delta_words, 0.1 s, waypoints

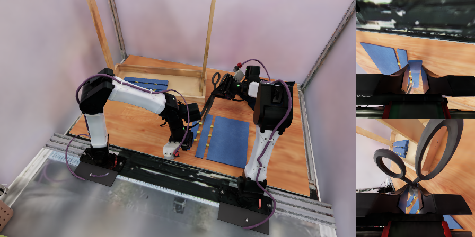R 183 697 742, -70 43 58, 63 75 21, 25. L 36 762 482, 23 94 -25, -92 30 25, 35. Camera 810, 0 77 64, 100 0 0

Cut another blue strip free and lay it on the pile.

R left 7 up 4 near 6 tipnear 1 tipleft 1 close 25 L near 1 tipaway 0 close 15
